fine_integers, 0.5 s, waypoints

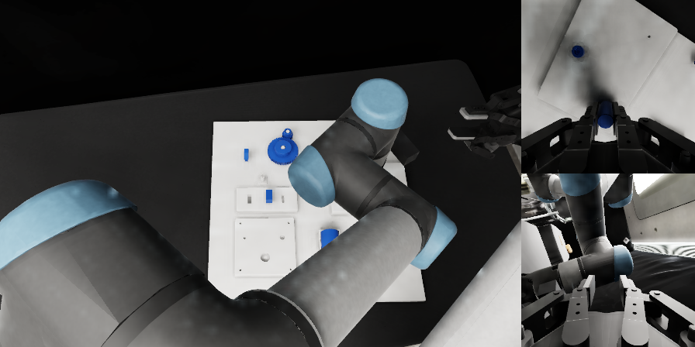R 480 -372 262, 0 97 26, 26 -25 93, 30. L 496 -228 43, 0 0 -100, -94 -33 0, 15. Camera 116 16 900, 47 -9 -88, -20 -98 0
47951,-37209,26242,-2323,-17797,-23234,3012,49634,-22806,4319,25653,-18133,-27,1456

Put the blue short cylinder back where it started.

47972,-37202,26251,-2323,-17795,-23235,3015,49629,-22797,4781,25662,-18130,-48,2922
